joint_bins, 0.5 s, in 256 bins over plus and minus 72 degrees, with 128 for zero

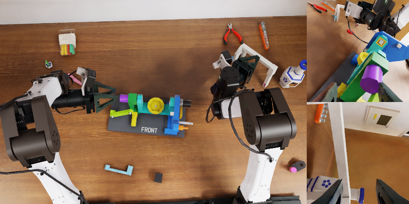R joints 6 125 51 69 57 -96, 476 -345 121, 61 -79 -5, 17 7 98, 37. L joints 9 122 76 -61 81 79, 369 147 127, 12 -98 -14, -85 -18 49, 45. Camera 33 35 906, 36 -2 -93, -4 -100 1

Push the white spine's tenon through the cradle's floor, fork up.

127 129 128 131 128 127 102 128 128 128 128 128 128 120
